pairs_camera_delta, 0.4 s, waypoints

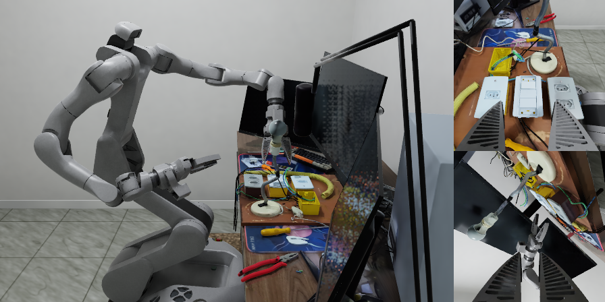R -45 33 1518, 83 -27 48, -34 43 83, 34. L 207 43 1685, -1 97 -22, -100 -1 0, 97. Base. Camera 760, 0 -94 -34

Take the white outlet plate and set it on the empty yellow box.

R: position x=+0 y=+0 z=+0 grip=+2 | L: position x=+1 y=-5 z=+1 rotation rx=-0.1 ry=-0.1 rz=-0.1 grip=+2 | base forward=+0 left=+0 turn_left=+0.0
